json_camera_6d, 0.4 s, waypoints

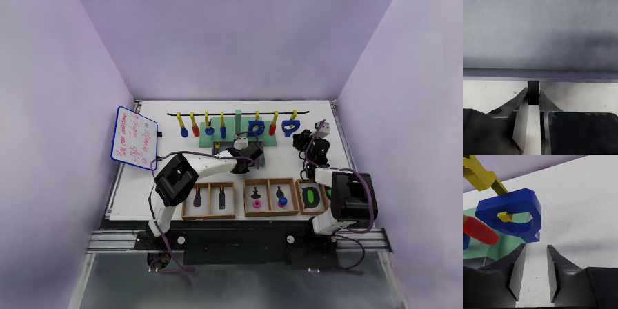R 306 -84 1009, -8 -73 68, 94 17 29, 26. L 32 66 1034, -1 -4 100, 100 -2 1, 12. Camera 950, -1 -52 -86
{"right": {"position": [0.306, -0.084, 1.009], "rotation": [0.324, -0.661, -0.677, 0.943, 0.165, 0.290], "gripper": 0.026}, "left": {"position": [0.032, 0.066, 1.034], "rotation": [-0.016, -0.999, -0.040, 1.000, -0.016, 0.011], "gripper": 0.012}}

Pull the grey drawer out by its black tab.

{"right": {"position": [0.305, -0.084, 1.010], "rotation": [0.318, -0.658, -0.683, 0.945, 0.164, 0.282], "gripper": 0.026}, "left": {"position": [0.031, 0.073, 1.030], "rotation": [-0.006, -1.000, -0.018, 1.000, -0.006, 0.009], "gripper": 0.000}}
